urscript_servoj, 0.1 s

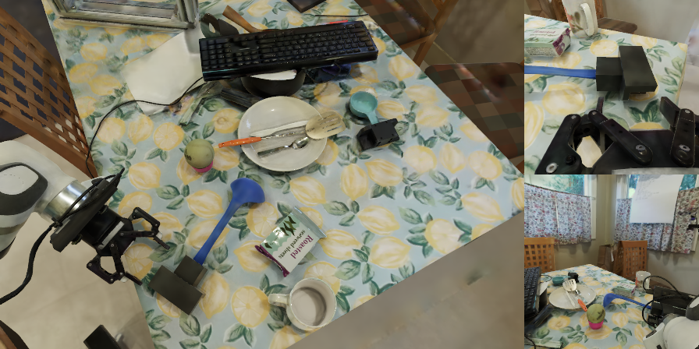R joints -92 -53 130 -129 -16 130 -39, 427 76 33, 14 -86 -48, -99 -12 -7, 74. Camera 462 -176 717, 34 29 -89, 66 -75 0
servoj([-1.6015, -0.9192, 2.2772, -2.2588, -0.2813, 2.2769, -0.6770])
rq_move(28)

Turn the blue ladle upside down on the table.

servoj([-1.5985, -0.9267, 2.2756, -2.2546, -0.2889, 2.2657, -0.6687])
rq_move(30)
